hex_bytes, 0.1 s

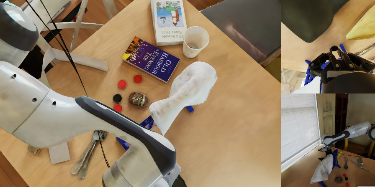R 16 898 23, -6 91 42, -99 -2 -10, 30. Camera 941, 0 97 26, 100 0 0

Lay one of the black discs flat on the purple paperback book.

8018BB7368457FD88DFF0
